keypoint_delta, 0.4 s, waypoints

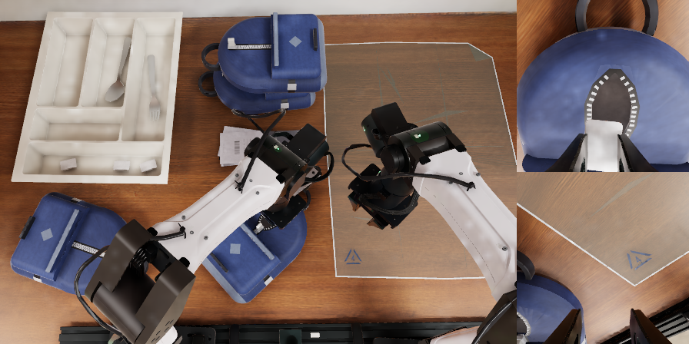R 184 767 181, -15 98 -15, 68 0 -73, 31. L 13 799 199, -2 100 0, 71 2 -71, 19. Camera 896, -2 95 32, 100 2 0

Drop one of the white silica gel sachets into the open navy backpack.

R500500500497500503503500497 L504508499498499511518501493
